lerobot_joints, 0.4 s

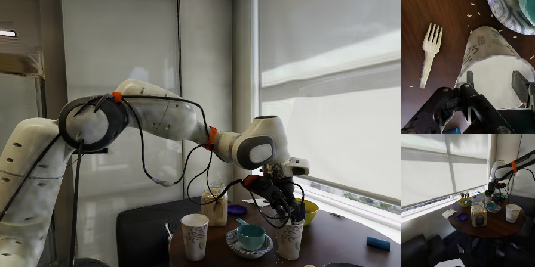R joints -2 17 -4 -98 1 130 0, 708 -63 100, 26 -2 -96, 8 100 0, 52. Camera 168 -555 424, 43 90 -6, 90 -43 -1
{"j1.pos": -1.6, "j2.pos": 17.3, "j3.pos": -4.0, "j4.pos": -97.6, "j5.pos": 1.3, "j6.pos": 130.0, "j7.pos": -0.2, "grip.pos": 59}

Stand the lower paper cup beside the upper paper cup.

{"j1.pos": -1.5, "j2.pos": 16.4, "j3.pos": -4.1, "j4.pos": -90.5, "j5.pos": 1.1, "j6.pos": 121.6, "j7.pos": -0.1, "grip.pos": 59}
